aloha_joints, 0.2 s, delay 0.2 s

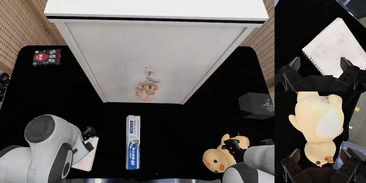R joints -10 -9 -9 -159 -2 150 6, 365 -376 118, 1 0 -100, -93 -37 -1, 85. L joints 44 -3 -50 -158 -8 154 93, 382 219 80, -3 -2 -100, -69 72 1, 85. Camera 351 -9 800, 37 2 -93, 8 -100 1
[0.765, -0.060, -0.865, -2.756, -0.144, 2.684, 1.623, 1.00, -0.183, -0.166, -0.164, -2.777, -0.042, 2.622, 0.100, 1.00]

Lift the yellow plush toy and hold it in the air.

[0.663, -0.206, -0.944, -2.828, -0.374, 2.677, 1.261, 1.00, -0.179, -0.044, -0.166, -2.765, -0.013, 2.721, 0.086, 1.00]
